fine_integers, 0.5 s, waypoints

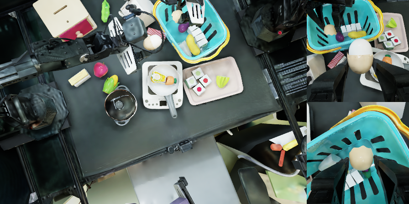R 123 -139 129, 10 41 -91, 96 -28 -2, 40. L 35 5 217, 0 -78 -63, -100 0 0, 37. Camera -175 61 859, 7 -1 -100, -36 -93 -1
12287,-13868,12900,-22685,-16922,-4853,4025,3543,493,21669,16929,-16934,8064,3742

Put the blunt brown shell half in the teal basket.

12595,-13370,5213,-22708,-16915,-4898,0,3543,493,21669,16937,-16930,8080,4
